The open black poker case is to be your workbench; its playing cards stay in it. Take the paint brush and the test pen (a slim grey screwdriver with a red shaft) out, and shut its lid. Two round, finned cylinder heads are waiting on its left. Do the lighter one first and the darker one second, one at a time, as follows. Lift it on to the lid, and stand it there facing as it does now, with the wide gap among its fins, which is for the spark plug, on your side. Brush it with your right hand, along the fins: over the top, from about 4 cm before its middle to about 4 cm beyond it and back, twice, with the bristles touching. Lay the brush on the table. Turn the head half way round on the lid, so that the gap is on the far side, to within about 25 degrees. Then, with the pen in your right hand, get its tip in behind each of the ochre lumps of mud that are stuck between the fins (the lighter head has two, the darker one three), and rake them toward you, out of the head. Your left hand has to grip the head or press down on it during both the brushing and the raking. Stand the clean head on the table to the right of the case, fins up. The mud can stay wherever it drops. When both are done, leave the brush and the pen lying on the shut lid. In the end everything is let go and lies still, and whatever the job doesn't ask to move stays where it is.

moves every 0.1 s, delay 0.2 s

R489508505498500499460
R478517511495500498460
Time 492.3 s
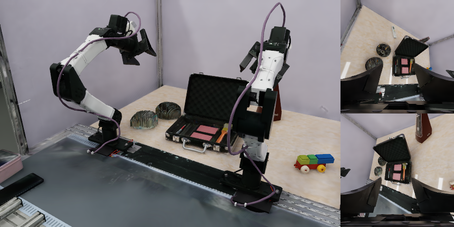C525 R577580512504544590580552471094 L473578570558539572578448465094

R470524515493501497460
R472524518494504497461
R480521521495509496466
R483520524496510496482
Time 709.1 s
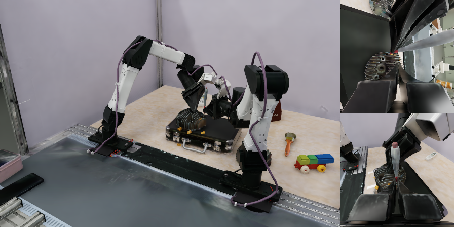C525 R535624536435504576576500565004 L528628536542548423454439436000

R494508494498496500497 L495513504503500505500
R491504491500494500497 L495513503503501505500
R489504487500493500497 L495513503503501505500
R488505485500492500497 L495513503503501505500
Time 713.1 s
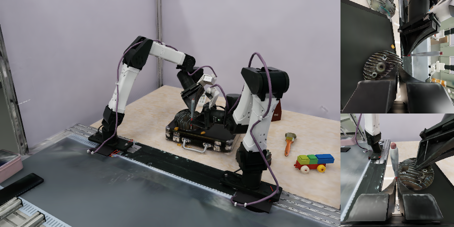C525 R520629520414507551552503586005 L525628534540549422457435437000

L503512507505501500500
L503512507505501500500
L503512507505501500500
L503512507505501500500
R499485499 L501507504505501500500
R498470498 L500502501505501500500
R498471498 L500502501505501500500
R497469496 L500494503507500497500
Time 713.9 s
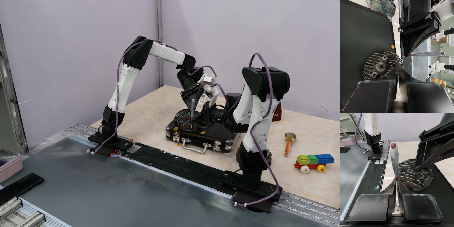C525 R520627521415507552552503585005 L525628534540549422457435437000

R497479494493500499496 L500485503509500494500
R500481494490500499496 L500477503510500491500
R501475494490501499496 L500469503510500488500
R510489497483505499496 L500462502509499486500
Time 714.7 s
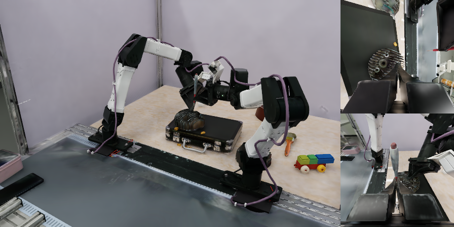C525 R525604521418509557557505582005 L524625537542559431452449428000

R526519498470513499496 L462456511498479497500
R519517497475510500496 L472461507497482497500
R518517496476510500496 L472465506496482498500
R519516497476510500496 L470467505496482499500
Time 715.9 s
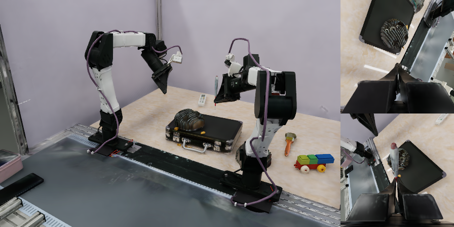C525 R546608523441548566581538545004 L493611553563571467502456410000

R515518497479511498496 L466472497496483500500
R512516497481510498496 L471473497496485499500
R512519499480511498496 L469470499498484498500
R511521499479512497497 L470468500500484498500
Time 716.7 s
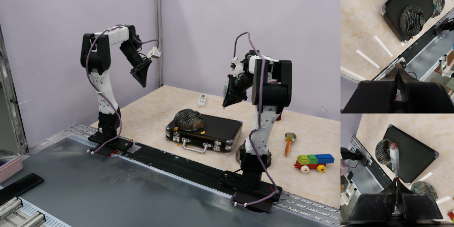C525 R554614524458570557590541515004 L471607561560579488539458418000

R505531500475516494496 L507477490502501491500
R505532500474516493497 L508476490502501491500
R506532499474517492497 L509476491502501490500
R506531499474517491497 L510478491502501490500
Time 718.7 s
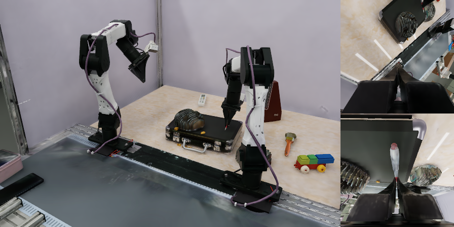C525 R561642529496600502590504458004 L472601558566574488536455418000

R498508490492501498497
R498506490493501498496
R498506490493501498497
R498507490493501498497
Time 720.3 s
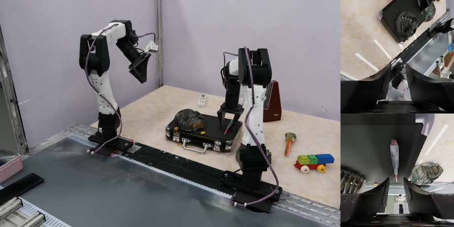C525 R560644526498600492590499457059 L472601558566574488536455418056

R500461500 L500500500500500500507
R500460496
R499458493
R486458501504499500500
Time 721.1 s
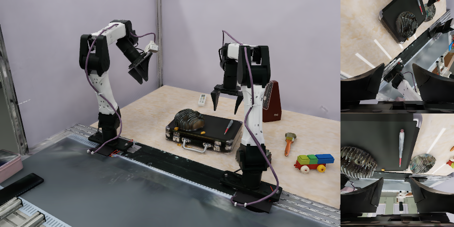C525 R554624529499600498591500460083 L472601558566574488536455418084

R465491521516501498500
R472491520515501499500
R469491525517501499500
R469490528518502499500
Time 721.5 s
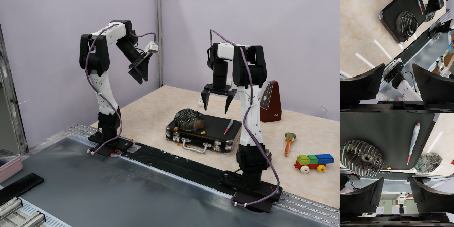C525 R544624530502600502593499462083 L472601558566574488536455418084

R466490531520502499500
R470491528517501500500
R474494526515502500500
R479495526514502500500
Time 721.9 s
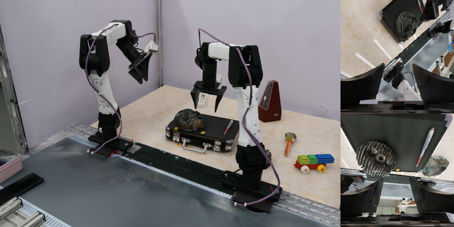C525 R534623534504599514593502464083 L472601558566574488536455418084

R481497526513502499500
R481497523512501500500
R483497521511501500500
R487496520510502501500
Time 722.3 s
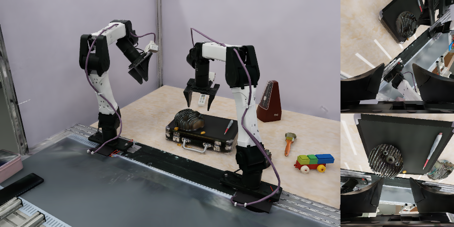C525 R529623538506597522593503464083 L472601558566574488536455418084

R489495520509502501500
R489495519509501501500
R488496519509501500500
R488496517509501500500
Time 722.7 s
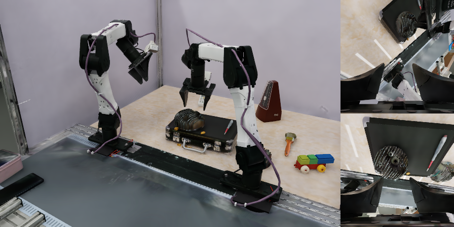C525 R526624540506596526593504463083 L472601558566574488536455418084

R490496516507501501500
R493495515507501501500
R496494515506501501500
R497494514506501501500
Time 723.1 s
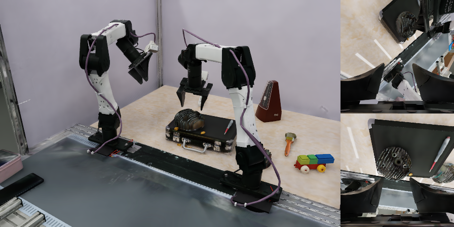C525 R523624540507596528593504464083 L472601558566574488536455418084

R497494513506501502500
R497496512505501502500
R498496511504500501500
R499497508503500501500
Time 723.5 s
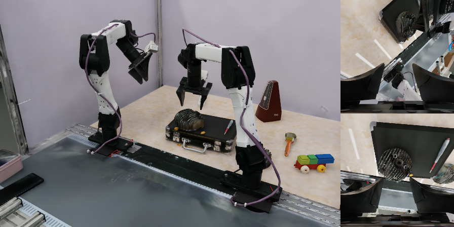C525 R523623542507595530593505463083 L472601558566574488536455418084

R500498505
hold
hold
hold
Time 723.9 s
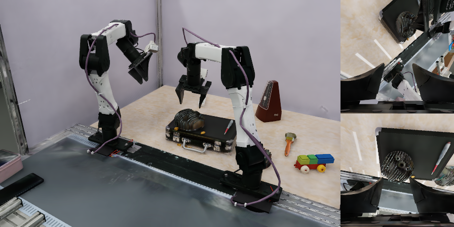C525 R522622544506594533593507463083 L472601558566574488536455418084

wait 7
R499505498
R498509497498500499500
R498512497497500498500
R497514498496500498500
R497517498495500497500
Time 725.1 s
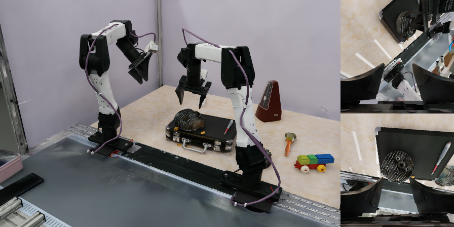C525 R522623544506594532593507463083 L472601558566574488536455418084

R496519498495500497500
R496518498495500497500
R498514498496501498500
R499512498497501498500
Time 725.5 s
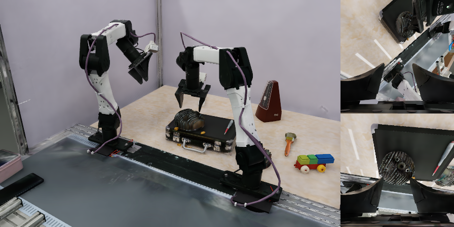C525 R522628544508596528593503464083 L472601558566574488536455418084

R499511498497501498500
R499512498497501498500
R499514498496501498500
R499513498496501498500
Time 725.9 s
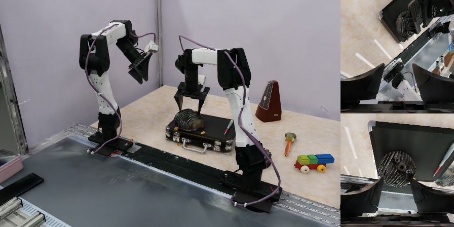C525 R522630544509596527593501464083 L472601558566574488536455418084

R499510498497501499500
R499506498
R499503498
R499502498
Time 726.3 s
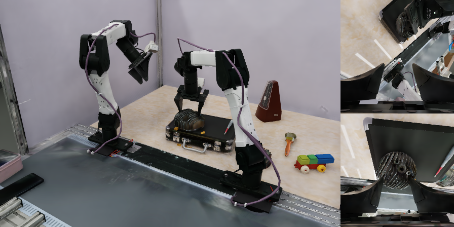C525 R522633543510596524593499464083 L472601558566574488536455418084

R499502498
R499502498
R499502498
R499502498
R499502498
R500501498
hold
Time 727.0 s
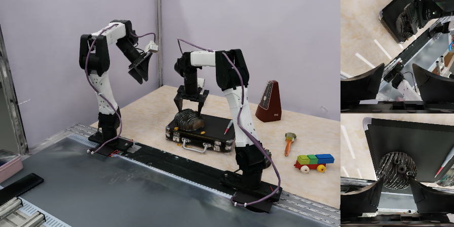C525 R521634543510597524593499463083 L472601558566574488536455418084

hold
hold
R500500499500500500460
R500500499500500500460
R501500500500500499460
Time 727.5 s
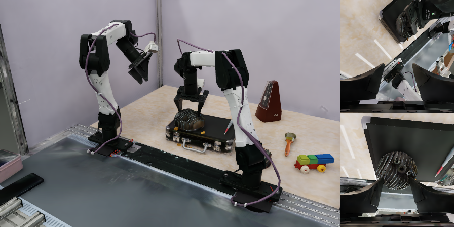C525 R521634543510597524593499463073 L472601558566574488536455418084

R501500499500499499460
R501500499500499499460
hold
hold
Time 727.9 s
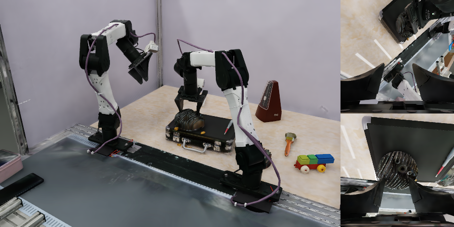C525 R521634543510597524593499462073 L472601558566574488536455418084

R501488499503500501490
R501477500506500503490
R503467500509500504490
R505458499512500506490
R519458499512500505490
R532458500513500505490
R537459504513499504490
R544462508514500504490
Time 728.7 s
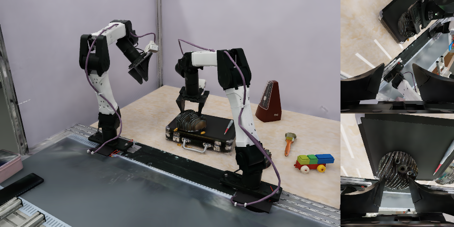C525 R524633539511597523593498463073 L472601558566574488536455418084

R544466510514499504490
R543470509513498504490
R528470510513498504490
R528470511513498504490
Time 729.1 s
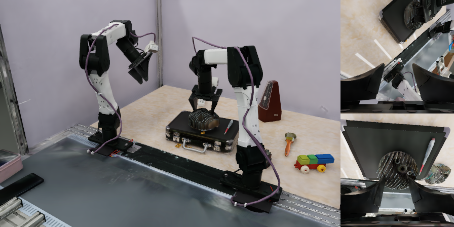C525 R540630537513596523592497461073 L472601558566574488536455418084

R529471511514497505490
R536472508514497504490
R529471509513498504490
R532471510514498503490
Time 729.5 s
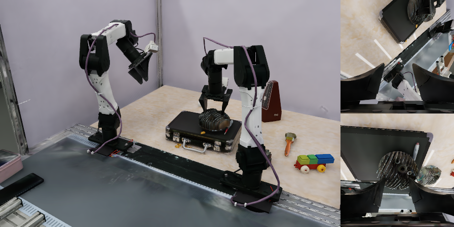C525 R550630535513596523592497462073 L472601558566574488536455418084

R531472511514497503490
R537474509514497503490
R530474510513498502490
R533473511514498501490
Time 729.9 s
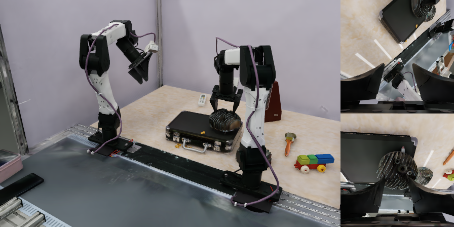C525 R560630534513596524592497461073 L472601558566574488536455418084

R533473511515496501490
R539474510515496501490
R531474511514497501490
R534473512515497499490
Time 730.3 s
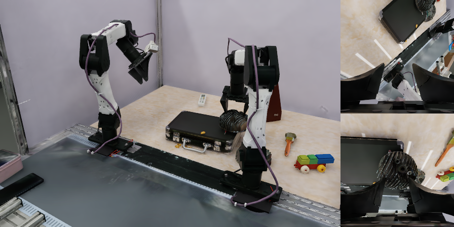C525 R571630532513596524592497461073 L472601558566574488536455418084

R534474513515496499490
R540474511515496499490
R533474512515498499490
R536475512515497498490
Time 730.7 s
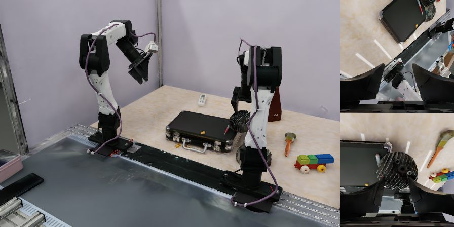C525 R583630530513596524592497461073 L472601558566574488536455418084

R535477513515496497490
R536477513516496497490
R533489516515497497490
R526500520514497497490
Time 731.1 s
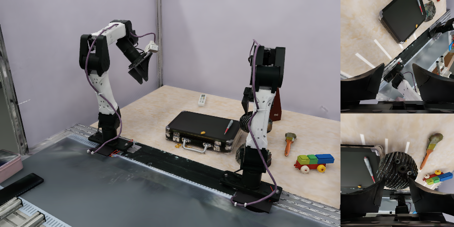C525 R593630528513596524592498461073 L472601558566574488536455418084

R516512525513496498490
R511518528513497499490
R509512530513497499490
R509509529512499499490
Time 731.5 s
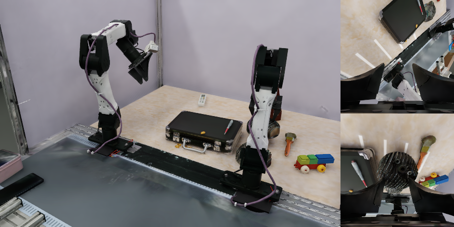C525 R598637527514596525592497462073 L472601558566574488536455418084

R510504528512499498490
R510497527513499498490
R508497522510499499490
R507496518508500500490
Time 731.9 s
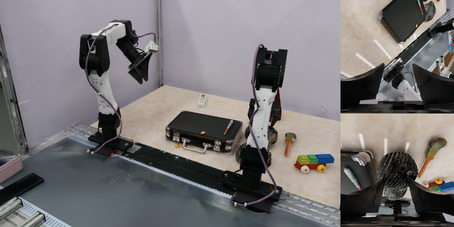C525 R598645529512596525593498462073 L472601558566574488536455418084

R506497516507500500490
R506498515506500501490
R506495516507500500490
R506495515507500501490
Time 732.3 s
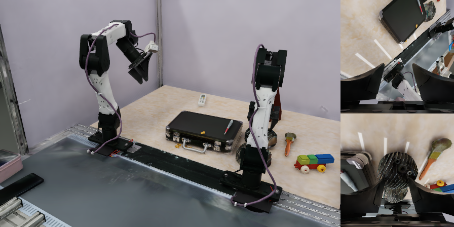C525 R598647529512597522593498463073 L472601558566574488536455418084

R506494515507500501490
R505494514506500501490
R505496513506500501490
R505498513505500501490
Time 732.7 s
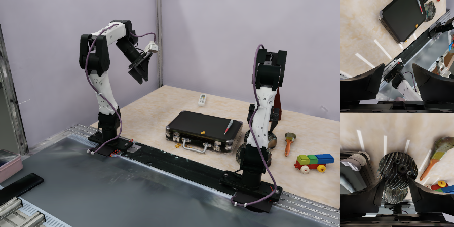C525 R598649528510597520593498463073 L472601558566574488536455418084

R504500512504500501490
R504500512504500501490
R504499512504500501490
R504499512504500501490
R504499512504500501490
R504499512504500501490
R504499512504500501490
R504499512505500501490
R504498512505500500490
R503498510505500500460
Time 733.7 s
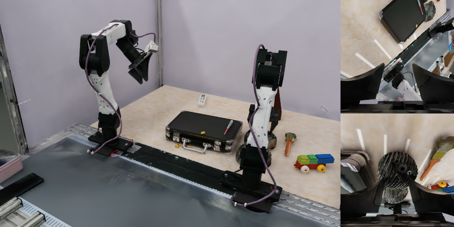C525 R598650529510598519593498462070 L472601558566574488536455418084

R503498510505500500460
R503498510505500500460
R503498510505500500490
R502498510504499500490
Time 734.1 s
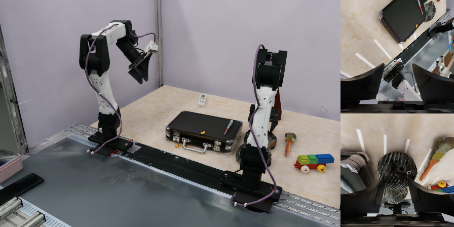C525 R598650529510598519593498462070 L472601558566574488536455418084

R502498508504499500490
R500498506
R499498504
R499499501
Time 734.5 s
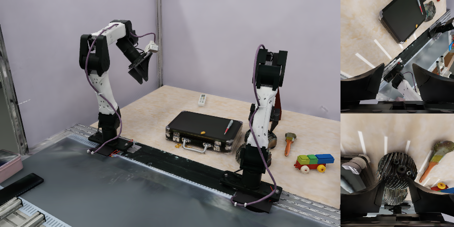C525 R599650531510597522593499462070 L472601558566574488536455418084

R498499499
R498499497
R497499496
R497499496
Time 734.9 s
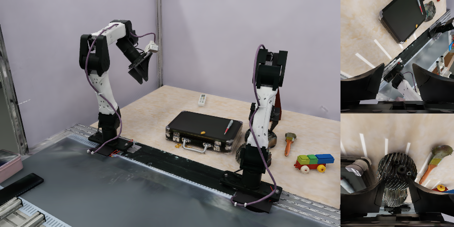C525 R600650532510596524593499463070 L472601558566574488536455418084

R498499496
R498499496
R498499496
R498499496
R498499496498500501514
R498499496498500501512
R498499497498500501511
R500499496
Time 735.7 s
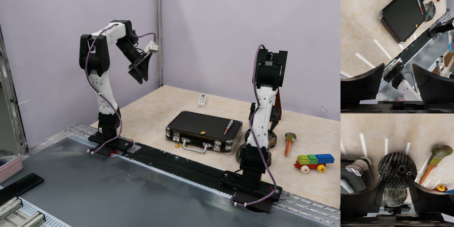C525 R599650532509596525593501463081 L472601558566574488536455418084

R501499495
R502499496
R502491497501501497500
R502483499504501497500
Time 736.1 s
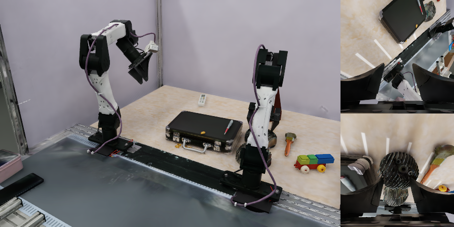C525 R599650532508597524593502463081 L472601558566574488536455418084

R503475500507501496500
R503468500508501495500
R502466499509501495500
R502469499508501495500
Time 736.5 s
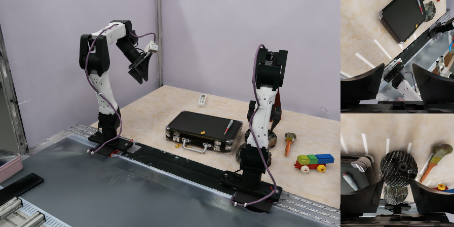C525 R599645532509596528593502463081 L472601558566574488536455418084

R515477490506502495500
R528484482504503495500
R529491481502503496500
R533496476500502497500
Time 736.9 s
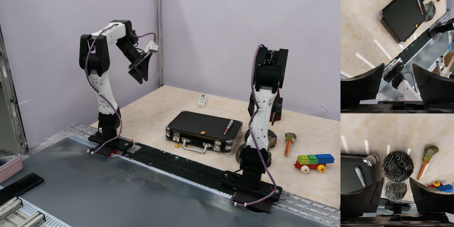C525 R601636531513593535593501463081 L472601558566574488536455418084

R531501474499501498500
R534503471498500498500
R525503477
R523504478499499498500
